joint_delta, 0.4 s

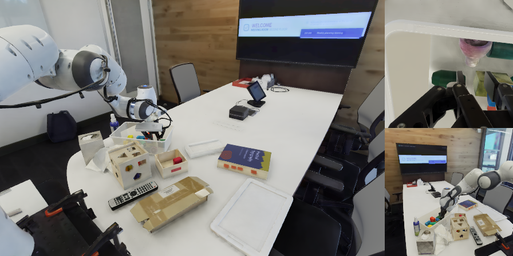R joints 23 74 0 -65 3 149 -16, 710 305 61, 14 9 -99, -57 82 -1, 31. Camera 79 -489 643, 69 57 -45, 63 -78 -2

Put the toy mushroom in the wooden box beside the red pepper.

R500563501570502497503499
